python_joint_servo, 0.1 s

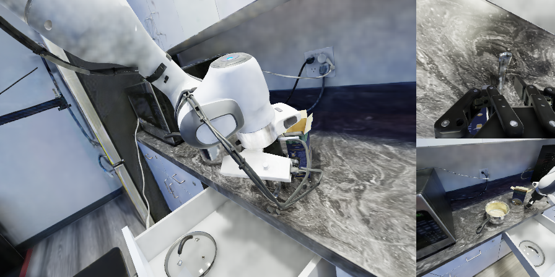R joints -14 22 7 -128 21 163 -51, 599 -69 14, 25 11 -96, -37 93 1, 35. Camera 270 -377 356, 46 81 -36, 77 -57 -30
arm.servo_j([-0.247, 0.377, 0.121, -2.235, 0.375, 2.847, -0.885])
arm.gripper.move(0.035)

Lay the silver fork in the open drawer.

arm.gripper.move(0.000)
